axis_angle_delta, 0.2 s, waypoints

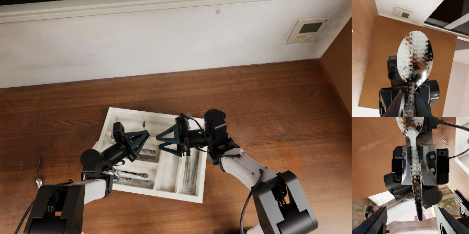R 324 16 217, 2 100 -8, -26 -7 -96, 48. L 365 67 198, 46 -88 8, 21 19 96, 10. Camera 59 -16 917, 45 -3 -89, -10 -99 -2

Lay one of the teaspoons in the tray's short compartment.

right position: 0.2 0.0 0.3; rotation: 0.35 -0.86 -0.36 0.6; gripper: 4.9
left position: 0.0 0.0 0.0; rotation: 0.23 -0.81 -0.54 0.3; gripper: 0.0
